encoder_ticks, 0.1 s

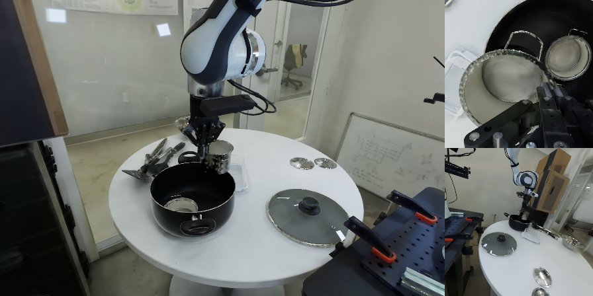R joints 42 28 -17 -116 16 144 12, 549 266 201, 1 4 -100, -5 100 4, 4. Camera 42 555 515, 73 -51 -45, -56 -83 3
2530,2368,1853,731,2227,3686,2180,4

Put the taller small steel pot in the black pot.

2540,2403,1850,779,2201,3650,2194,0
